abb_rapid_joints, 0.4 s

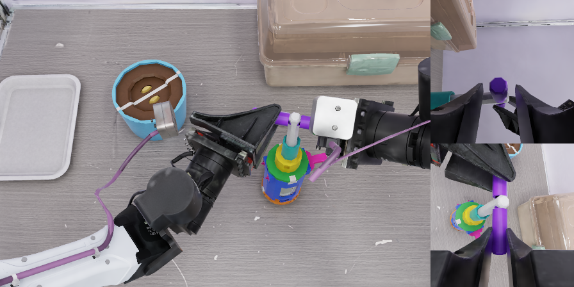R joints 23 69 74 -41 -32 -55, 291 -112 294, 42 76 -49, 86 -16 48, 17. L joints -52 86 42 50 -24 -88, 310 -38 283, 87 -47 10, -8 6 100, 42. Camera 0 8 856, 42 4 -90, 2 -100 -4
T_ROB_R: MoveAbsJ [22.7,69.3,74.2,-40.9,-32.3,-55.1], vmax, fine, tool0;
T_ROB_R: g_MoveTo 17.4;
T_ROB_L: MoveAbsJ [-52.4,86.3,42.1,50.2,-24.0,-87.6], vmax, fine, tool0;
T_ROB_L: g_MoveTo 41.6;

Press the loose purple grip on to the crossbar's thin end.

T_ROB_R: MoveAbsJ [22.7,69.2,74.2,-40.6,-31.5,-55.4], vmax, fine, tool0;
T_ROB_R: g_MoveTo 46.1;
T_ROB_L: MoveAbsJ [-54.9,80.3,36.2,49.8,-27.6,-86.6], vmax, fine, tool0;
T_ROB_L: g_MoveTo 41.7;
